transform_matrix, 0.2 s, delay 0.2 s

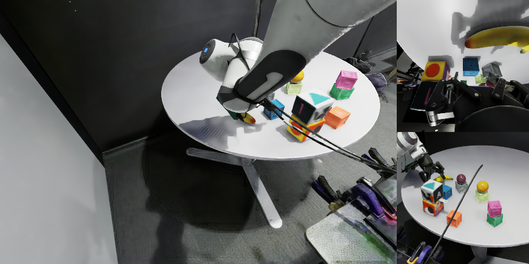R 587 86 70, -5 -68 -73, 100 -7 1, 88. Camera 147 537 533, 66 -24 -71, -42 -90 -8
matrix: 0.058 0.997 -0.046 0.587 0.731 -0.074 -0.678 0.086 -0.680 0.006 -0.733 0.070; gripper: 0.088

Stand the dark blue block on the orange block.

matrix: 0.044 0.998 -0.050 0.585 0.739 -0.066 -0.670 0.090 -0.672 -0.007 -0.740 0.069
